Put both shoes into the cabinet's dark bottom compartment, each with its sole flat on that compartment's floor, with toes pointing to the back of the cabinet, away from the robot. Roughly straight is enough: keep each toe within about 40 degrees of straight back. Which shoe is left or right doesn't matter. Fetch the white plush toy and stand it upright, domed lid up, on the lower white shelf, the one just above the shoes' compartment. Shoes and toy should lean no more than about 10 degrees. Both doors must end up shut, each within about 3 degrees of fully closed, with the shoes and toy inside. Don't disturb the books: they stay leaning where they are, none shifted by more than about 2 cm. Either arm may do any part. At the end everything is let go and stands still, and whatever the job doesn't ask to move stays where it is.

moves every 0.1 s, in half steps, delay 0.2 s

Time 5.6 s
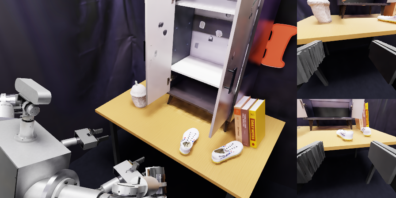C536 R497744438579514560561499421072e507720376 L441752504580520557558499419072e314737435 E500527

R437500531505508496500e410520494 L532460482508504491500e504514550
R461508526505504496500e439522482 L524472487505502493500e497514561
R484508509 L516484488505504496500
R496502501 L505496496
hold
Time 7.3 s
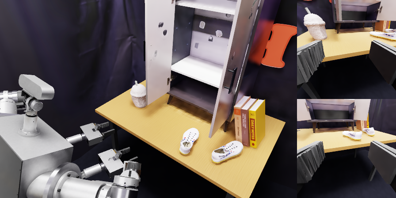C536 R485744452582511556556499417072e487723386 L448744508583510555555499417072e316739450 E500527

B514513500
B514513500
B514513500
B514513499
B514513499
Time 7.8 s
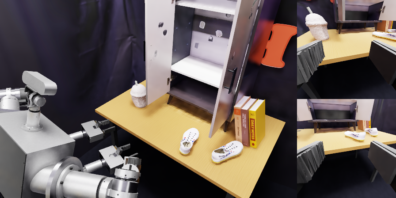C536 R485744458582511556556499417072e487723393 L448744514583510555555499417072e316739457 E500527

B515513499
B515514500
B515514500
B514514499
B514513499
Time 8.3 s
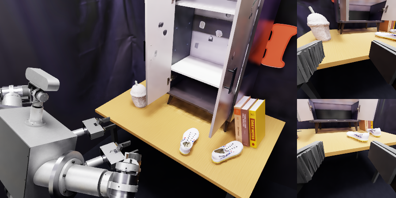C536 R485744464582511556556499417072e487723399 L448744521583510555555499417072e316739463 E500527

B514513500
B514513500
B514513499
B514513499
B514513499
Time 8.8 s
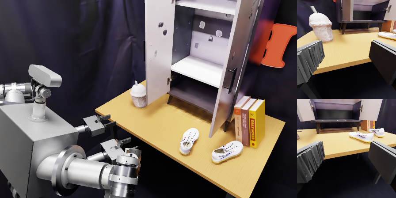C536 R485744471582511556556499417072e487723405 L448744527583510555555499417072e316739469 E500527

B514513500
B515513500
B515513500
B515513499
B514513499
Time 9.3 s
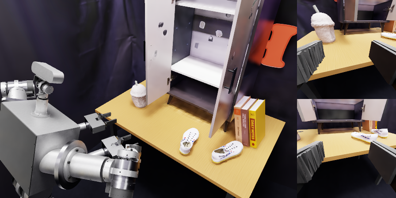C536 R485744477583511555556499417072e487723412 L448744533583510555555499417072e316739476 E500527

B514513500
B514513500
B514513499
B514513499
B514513500
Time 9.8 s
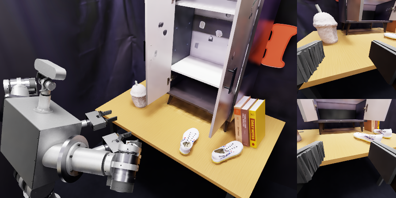C536 R485744484583511555556499417072e487723418 L448744540583510555555499417072e316739483 E500527

B514513500
B515513499
B515513499
B515513499
B514514500
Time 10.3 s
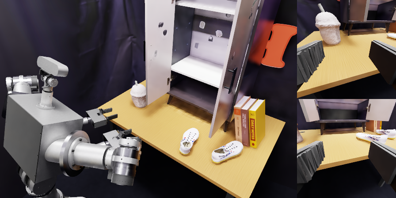C536 R485744490583511555556499417072e487723425 L449744546583510555555499416072e316739489 E500527

B514514500
B514514500
B514513500
B514513500
B514513499
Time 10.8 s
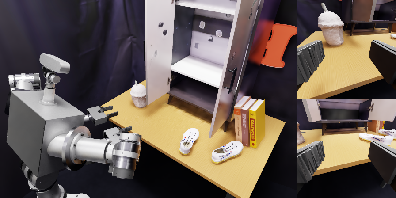C536 R485744496583511555556499417072e487723430 L448744552583510555555499416072e316739495 E500527

B514513499
B515513499
B515513500
B515513500
B514513499
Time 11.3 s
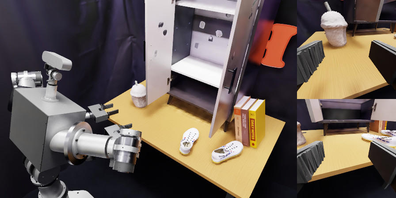C536 R485744503583511555556499417072e487723437 L449744559583510555555499416072e316739502 E500527

B514513499
B514513499
B514513500
B514513500
B514513499
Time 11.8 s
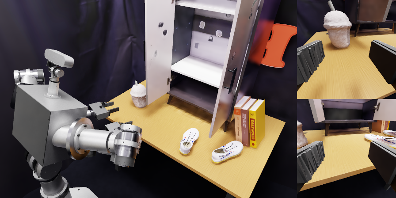C536 R486744508583511555555499417072e487723443 L449744565583510554555499416072e316739508 E500527

B514513499
B515513499
B515513500
B515513500
B514514500
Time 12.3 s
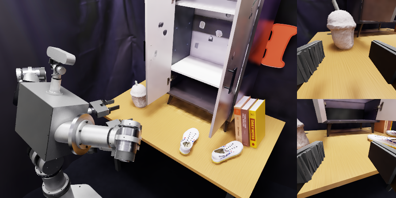C536 R486744515583511555555499417072e487723449 L449744571583510554555499416072e316739515 E500527

B514514499
B514514499
B514513500
B514513500
B514513499
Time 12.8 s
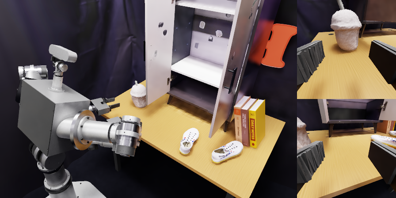C536 R486744522583511555555499417072e487723456 L449744578583510554555499416072e316739522 E500527

B514513499
B515513500
B515513500
B515513499
B514513499
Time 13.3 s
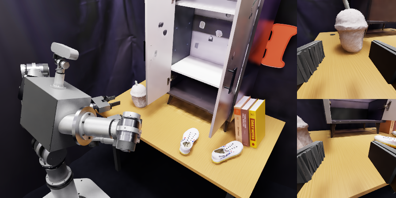C536 R486744527583511555555499417072e487723462 L449744584583510554555499416072e317739527 E500527

B514513499
B514513499
B514513500
B514513500
B514513499
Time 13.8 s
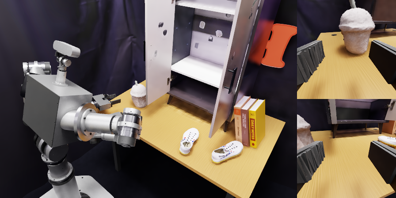C536 R486744533583511555555499417072e487723468 L450744590583510554554499416072e317739534 E500527

B514513499
B514513500
B515513500
B515513499
B515514499
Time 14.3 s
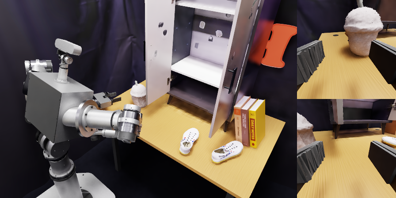C536 R486744540583511555555499417072e487723474 L450744596584510554554499416072e317739540 E500527

B514514500
B514514500
B514513499
B514513499
B514513500
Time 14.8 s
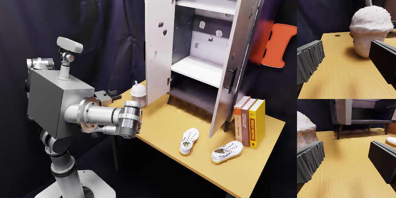C536 R486744546583511555555499416072e487723481 L450744603584510554554499416072e317739547 E500527

B514513500
B515513499
B515513499
B515513500
B514513500
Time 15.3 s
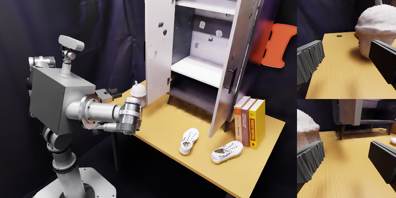C536 R486744553583511555555499416072e487723488 L450744610584510554554499416072e317739554 E500527

B514513499
B514513499
B510510500
B507507500
B504504500
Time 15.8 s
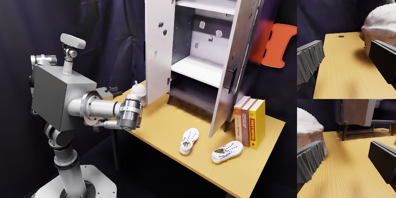C536 R487744558583511554555499416072e487723492 L450744615584510554554499416072e317739559 E500527

hold
hold
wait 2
R516500515501502499500 L520500519500504500500
R532500530500506497500 L541500536500506500500
R550502541499508499500 L558500550500506500500e547518585
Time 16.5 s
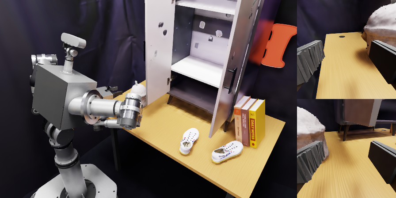C536 R489744562584510554554499416072e489722495 L453744619584511553553499415072e321740566 E500527

R564504550500506500500 L574502555500508500500e558516606
R570504548e528496501 L582498552503506500500
R569504543501504499500e527500497 L581500551
R559506533 L569500540e562498560
R545504526 L557500530501502499500e548494556
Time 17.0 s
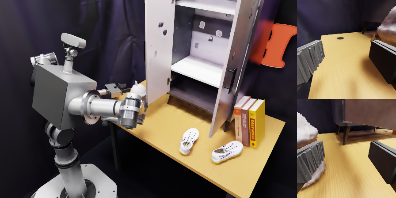C536 R504745573586510550551499414072e493720497 L470746631586511549550500413072e333743581 E500527

R525502513 L532498514
R504500502 L507500505
hold
hold
hold
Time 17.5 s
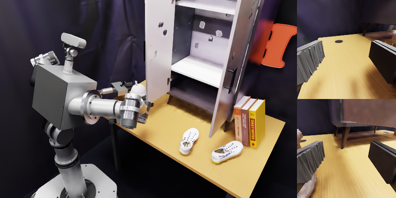C536 R510746577586509550550499413072e495719498 L478745636587510549549500413072e342742588 E500527

R494500514 L506500486
R486500526 L514500474499500499500
R484498528 L517500471
R486498523500500503500 L513500475
R489500518 L509498481e508496515
R491500514e477504499 L509500483e507496523
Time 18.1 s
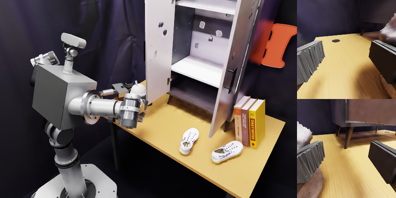C536 R508746582587510549549499413072e491718499 L480746631586510549550499413072e344742586 E500527

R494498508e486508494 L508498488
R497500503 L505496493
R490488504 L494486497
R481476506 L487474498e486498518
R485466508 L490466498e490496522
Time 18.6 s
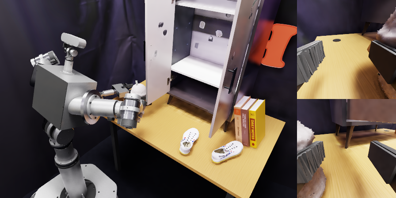C536 R507745583588510547547500412071e488718500 L480745631586511551551499414071e344742589 E500527

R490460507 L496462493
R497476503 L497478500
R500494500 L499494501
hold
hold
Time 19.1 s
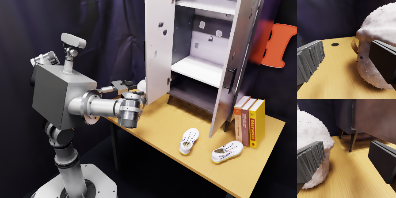C536 R503738585586510550550500413071e488716502 L479738629587510548548499412072e343741591 E500527

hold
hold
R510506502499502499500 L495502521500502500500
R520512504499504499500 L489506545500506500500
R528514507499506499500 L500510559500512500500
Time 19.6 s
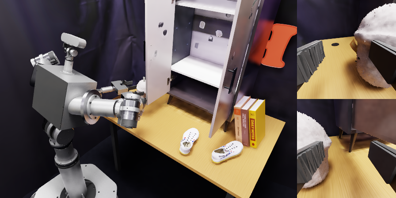C536 R504739585587510549549499413071e488716502 L479739632588510547547499412072e342740595 E500527

R532514509500506500500 L514512563501516501500
R533514510 L532514560501514501500
R535512512500504500500 L548514551500512500500
R529508511 L549510534500506500500
R522506510 L547508525
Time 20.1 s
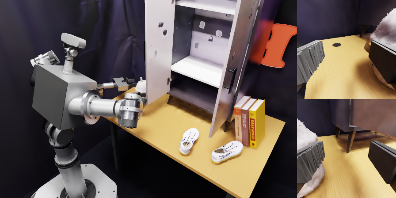C536 R513743588589510545545498411071e488715502 L486743646593511536536499407072e344738604 E500527

R512502505 L528502510
R504500499 L508496503
hold
hold
hold
